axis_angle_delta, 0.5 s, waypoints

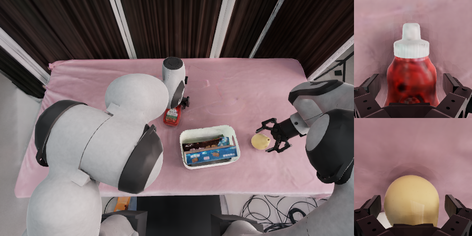R 396 -369 41, -23 60 -77, -94 -35 0, 85. L 573 37 21, 0 1 -100, -18 -98 -1, 82. Camera 140 -3 874, 39 3 -92, 4 -100 -1

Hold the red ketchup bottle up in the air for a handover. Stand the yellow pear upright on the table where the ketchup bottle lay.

right position: 0.0 0.1 -0.1; rotation: -0.19 0.05 -0.98 0.4; gripper: 3.2
left position: 0.1 -0.1 -0.2; rotation: -0.98 -0.19 0.10 0.4; gripper: 1.6
